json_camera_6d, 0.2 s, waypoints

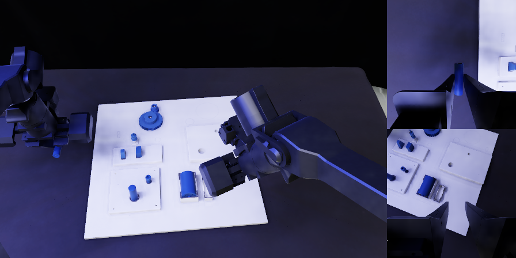R 89 76 715, -22 23 95, 90 -34 29, 27. L -303 33 795, -1 44 90, 100 -5 4, 11. Camera 713, 0 -65 -76
{"right": {"position": [0.089, 0.076, 0.715], "rotation": [-0.384, -0.914, 0.129, 0.897, -0.337, 0.286], "gripper": 0.027}, "left": {"position": [-0.303, 0.033, 0.795], "rotation": [-0.062, -0.897, 0.437, 0.998, -0.050, 0.039], "gripper": 0.011}}

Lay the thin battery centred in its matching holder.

{"right": {"position": [0.155, 0.068, 0.711], "rotation": [-0.272, -0.949, 0.158, 0.950, -0.238, 0.203], "gripper": 0.027}, "left": {"position": [-0.241, 0.041, 0.782], "rotation": [-0.070, -0.888, 0.454, 0.998, -0.060, 0.035], "gripper": 0.006}}
